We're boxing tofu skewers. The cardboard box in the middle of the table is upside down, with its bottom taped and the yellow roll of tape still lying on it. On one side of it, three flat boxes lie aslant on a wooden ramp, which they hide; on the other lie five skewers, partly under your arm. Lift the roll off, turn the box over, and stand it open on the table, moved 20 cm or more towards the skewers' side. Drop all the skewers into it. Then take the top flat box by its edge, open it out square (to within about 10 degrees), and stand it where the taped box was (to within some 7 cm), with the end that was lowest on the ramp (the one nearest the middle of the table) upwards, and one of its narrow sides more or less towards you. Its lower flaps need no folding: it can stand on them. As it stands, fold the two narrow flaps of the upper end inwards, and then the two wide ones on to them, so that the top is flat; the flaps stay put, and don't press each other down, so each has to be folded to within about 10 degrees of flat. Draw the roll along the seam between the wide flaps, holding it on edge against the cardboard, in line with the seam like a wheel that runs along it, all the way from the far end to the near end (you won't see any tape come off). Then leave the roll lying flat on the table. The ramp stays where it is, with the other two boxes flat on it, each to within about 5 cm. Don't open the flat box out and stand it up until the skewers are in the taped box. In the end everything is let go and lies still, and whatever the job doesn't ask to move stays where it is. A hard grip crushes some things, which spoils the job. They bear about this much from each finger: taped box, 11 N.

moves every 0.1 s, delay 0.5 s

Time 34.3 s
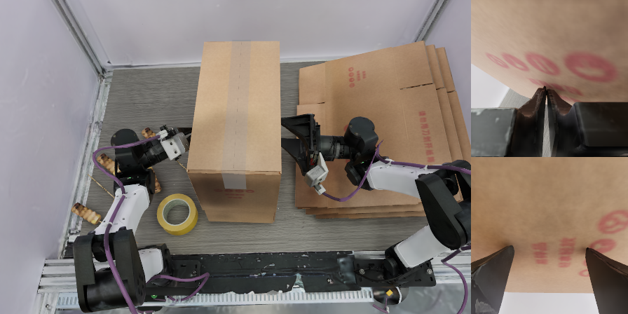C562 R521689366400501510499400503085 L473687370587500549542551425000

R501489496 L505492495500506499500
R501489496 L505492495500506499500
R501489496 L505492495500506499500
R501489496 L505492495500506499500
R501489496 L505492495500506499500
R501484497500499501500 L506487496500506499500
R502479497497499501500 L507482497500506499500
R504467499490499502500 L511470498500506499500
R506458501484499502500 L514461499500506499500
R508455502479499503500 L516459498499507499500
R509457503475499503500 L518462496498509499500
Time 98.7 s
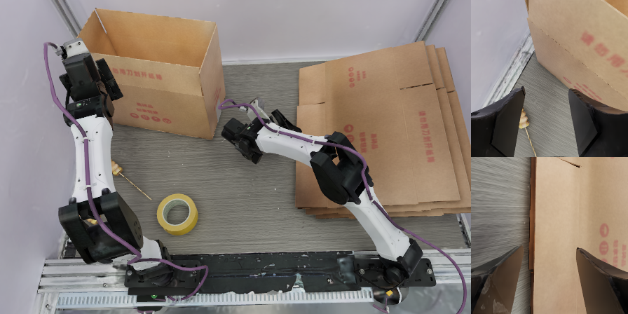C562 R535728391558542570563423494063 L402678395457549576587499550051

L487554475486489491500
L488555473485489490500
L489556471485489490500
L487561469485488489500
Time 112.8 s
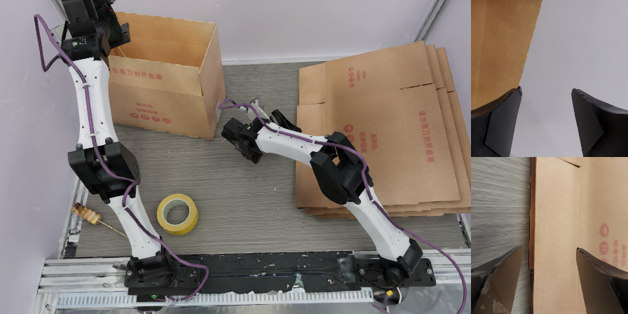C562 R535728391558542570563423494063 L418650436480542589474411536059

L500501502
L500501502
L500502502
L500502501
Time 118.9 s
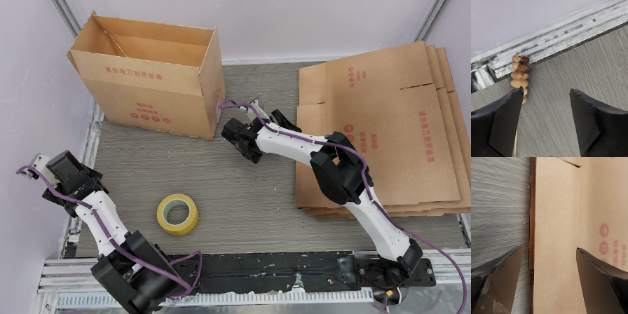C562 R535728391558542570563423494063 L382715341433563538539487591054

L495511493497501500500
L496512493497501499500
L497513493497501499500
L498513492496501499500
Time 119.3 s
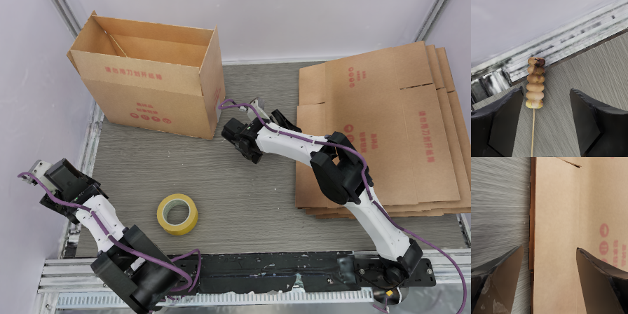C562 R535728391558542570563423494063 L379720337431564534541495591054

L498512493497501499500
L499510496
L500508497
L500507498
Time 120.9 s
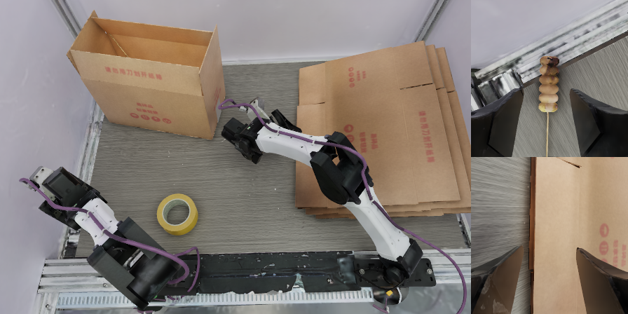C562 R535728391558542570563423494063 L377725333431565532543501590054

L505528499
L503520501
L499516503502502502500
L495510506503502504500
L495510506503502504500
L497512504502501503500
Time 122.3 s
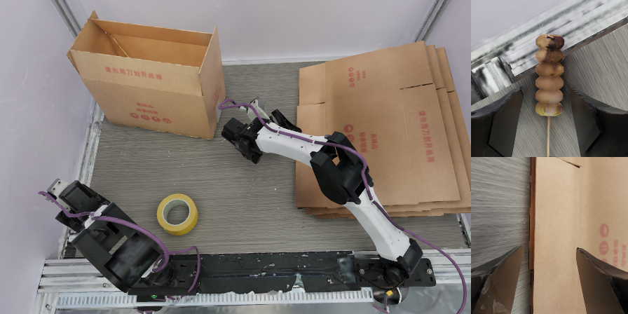C562 R535728391558542570563423494063 L380741331433567532544501590054

L498501502
L499501501
hold
hold
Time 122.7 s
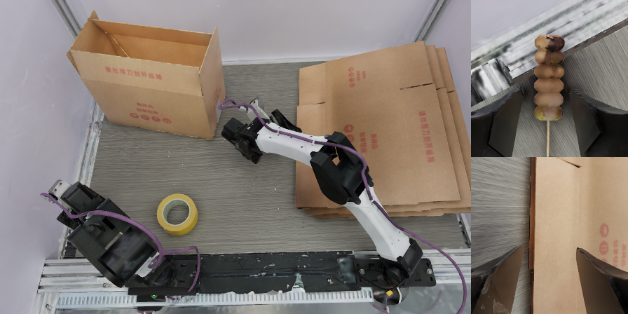C562 R535728391558542570563423494063 L380743331433566533544501590054

hold
L500501500499500500460
L500501500499500500460
L500501500499500500469
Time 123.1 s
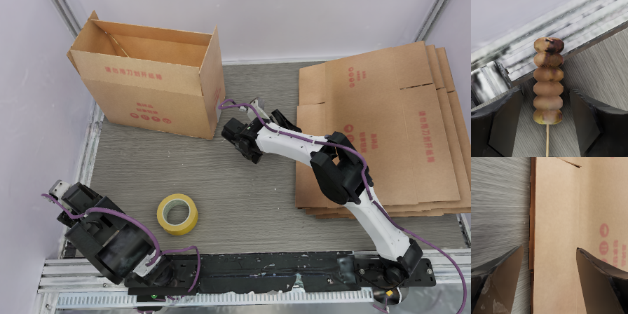C562 R535728391558542570563423494063 L379744332432565533544500590054

L501501500499501499481
L501501500499501499481
L501501500499501499481
hold
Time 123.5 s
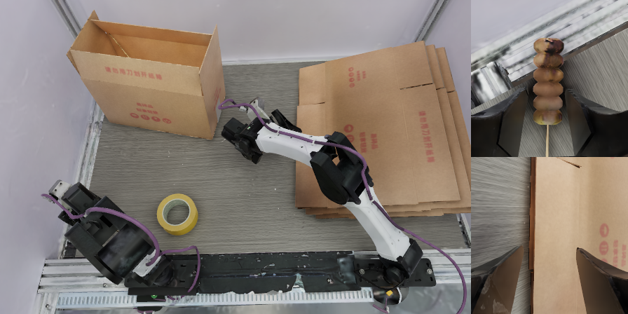C562 R535728391558542570563423494063 L379744332432565534544500590037

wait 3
L502494499
L502488499
L505473501501499499490
L507458503503499500490
L509445513509496501490
L513442519514494500490
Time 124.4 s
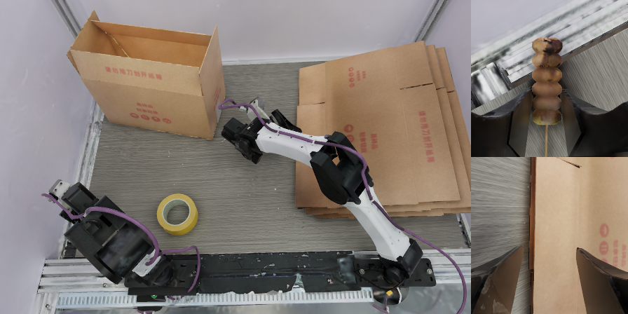C562 R535728391558542570563423494063 L379744332432565534545500589031

L520448523519490496490
L523453523522488493490
L523453525524486492490
L522449528527485492490
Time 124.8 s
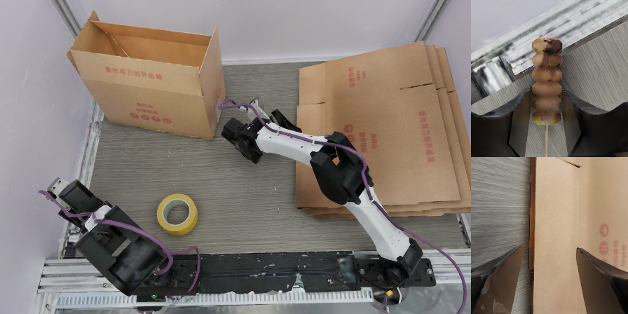C562 R535728391558542570563423494063 L381740331434567533545501589031

L521446529528484492490
L520445529530484492490
L519444528530484491490
L518443528531485490490
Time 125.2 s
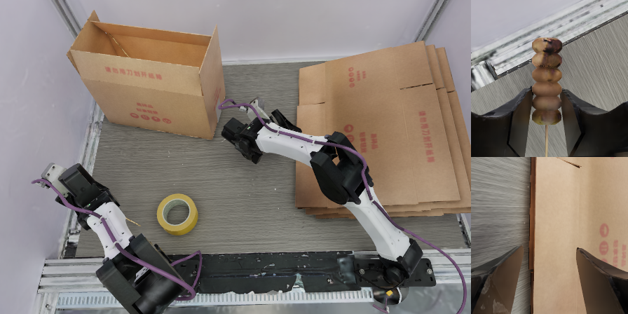C562 R535728391558542570563423494063 L387722340433562542543486589031

L518442529531485489490
L518440529532486489490
L519439529532487488490
L518438528531487487490
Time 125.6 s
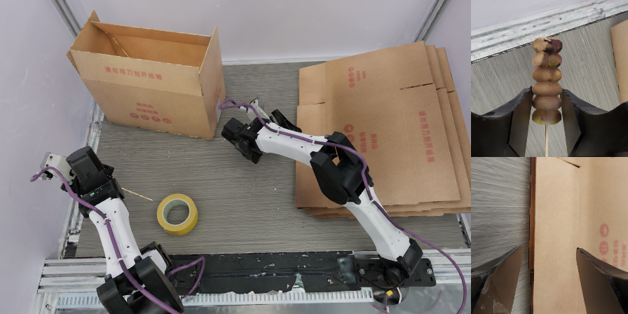C562 R535728391558542570563423494063 L394710348434558548535467588031

L517436528530488486490
L517435528530489485490
L518434527530489484490
L519434526529490483490
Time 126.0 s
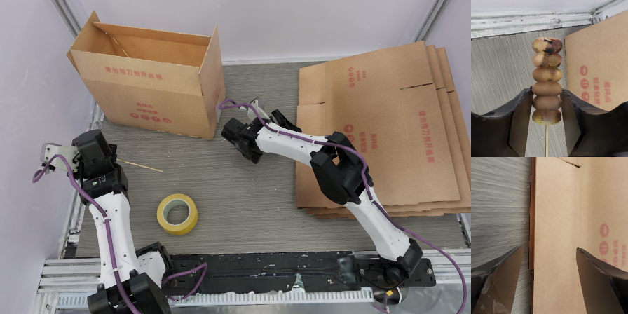C562 R535728391558542570563423494063 L401696358435551556524443579031

L519434526529491483490
L518434526529492482490
L515440530527492482490
L513443534526493482490
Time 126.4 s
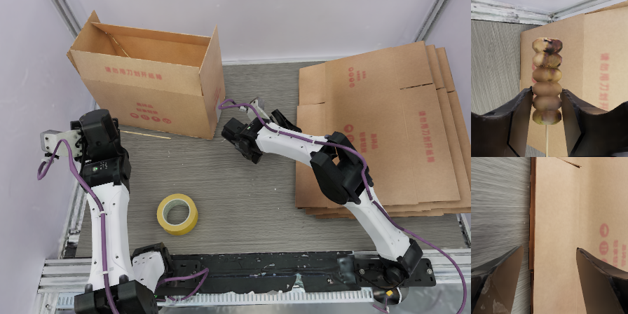C562 R535728391558542570563423494063 L409677368437543565510421561031

L507456539522494485490
L502467541518495488490
L498472542517495490490
L497472545517496491490
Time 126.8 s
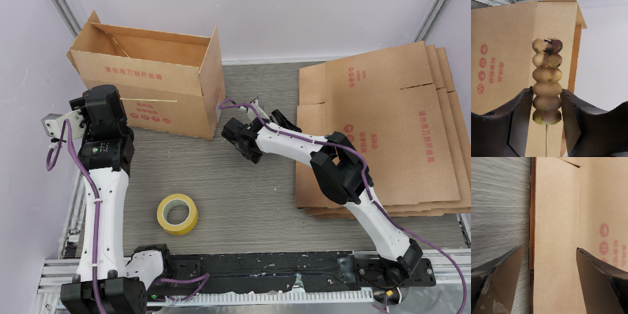C562 R535728391558542570563423494063 L417659378441536572495409541031

L498470546518497492490
L498469546517498493490
L498473546516498495490
L499476545515499496490
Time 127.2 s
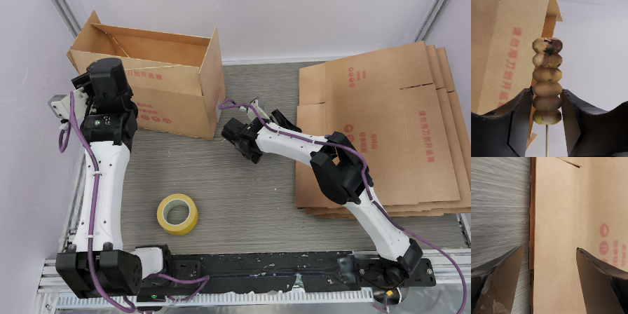C562 R535728391558542570563423494063 L420652389443534575483406529031

L500479539513499496490
L499480534512500497490
L500478528512500497490
L500477523512500498490
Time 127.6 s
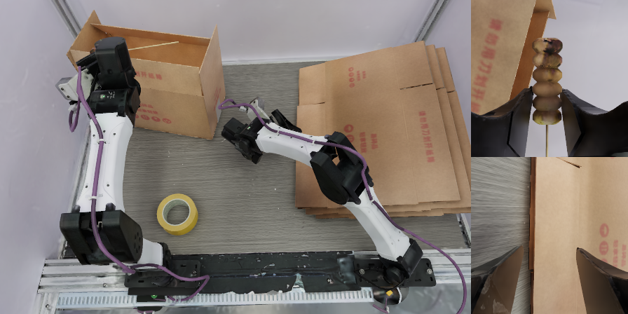C562 R535728391558542570563423494063 L419651405443533575476406523031

L501478519511500498490
L501478516510499498490
L501478513510499498490
L501478511510499498490
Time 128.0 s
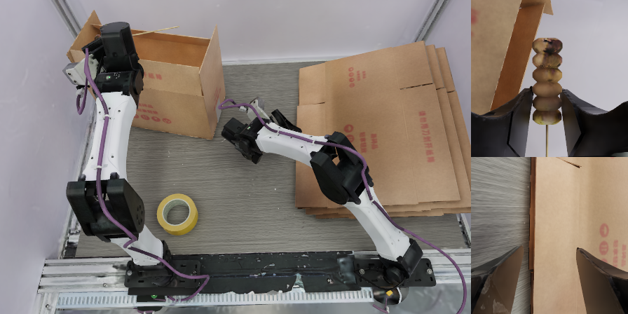C562 R535728391558542570563423494063 L419653417443532576474406521031

L499480510509499498490
L499480511509499498490
L500480511509499499490
L501481509509499499490
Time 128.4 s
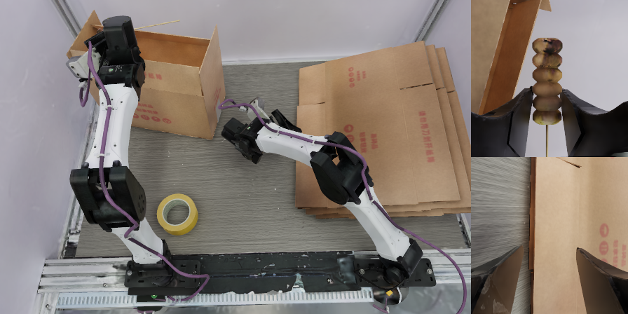C562 R535728391558542570563423494063 L419653423443531576474405519031

L501480505509499499529
L499478503509499498529
L499476502510499498526
L500476502510499498500
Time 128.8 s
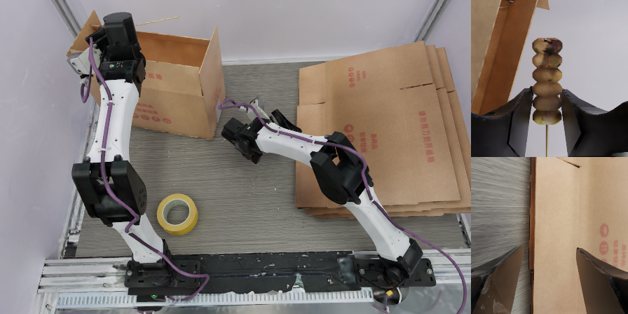C562 R535728391558542570563423494063 L418653426443531576474405519031

L501478503509500499500
L500480502508500499500
L499484501506499499500
L500491500504500499500
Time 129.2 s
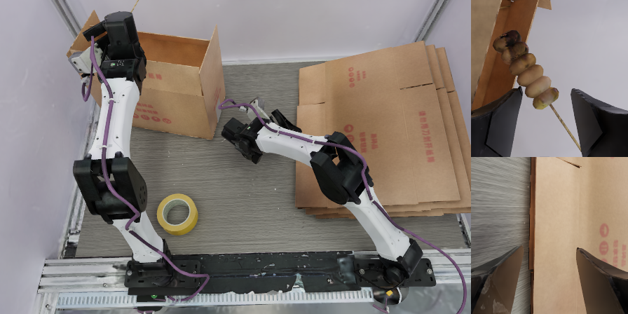C562 R535728391558542570563423494063 L418654427443531576474405519058

L501497499
hold
L501502499
L501503499
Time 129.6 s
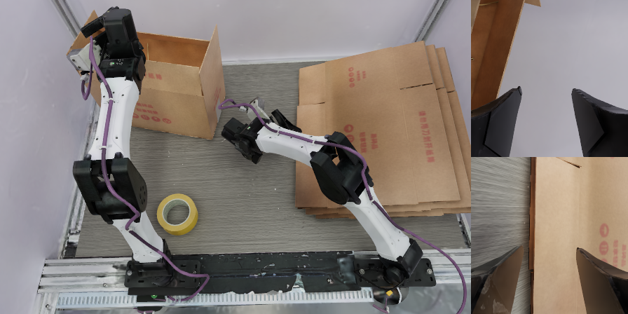C562 R535728391558542570563423494063 L418650428443527578473405513059

L500503499
L500503498
L500503498
L501503498
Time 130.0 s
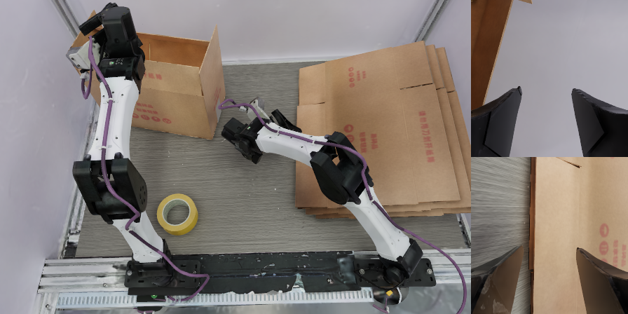C562 R535728391558542570563423494063 L418648428443525578472404510059

L500503498
L500503498
L500501498
hold
L500498498
L500498498
L501498498498501502500
L502499498496503504500
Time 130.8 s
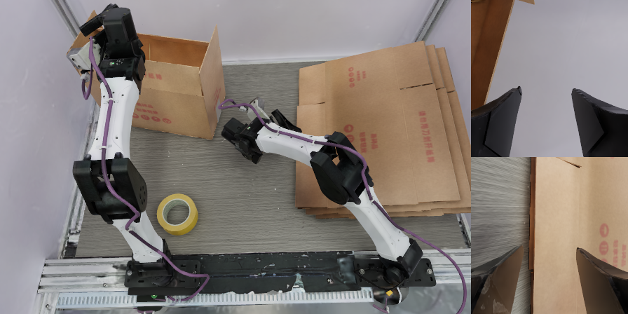C562 R535728391558542570563423494063 L418649428443525578472405511059

L504501498491507508494
L506502498487511512494
L509501497485515516490
L508497497485516518494
L506497497485517519491
L505497496485517519494
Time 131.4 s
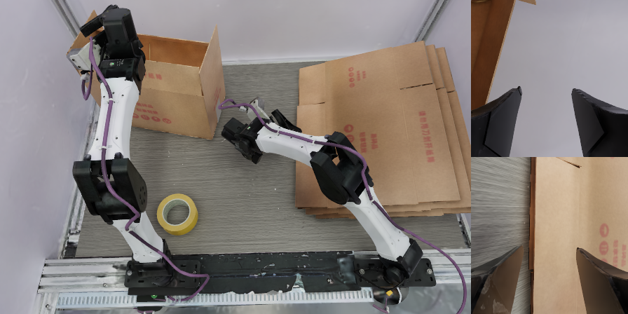C562 R535728391558542570563423494063 L418649428443526578472405512059

L505498496485518520491
L506501497484518520494
L506504498484519521491
L506506499484519521494
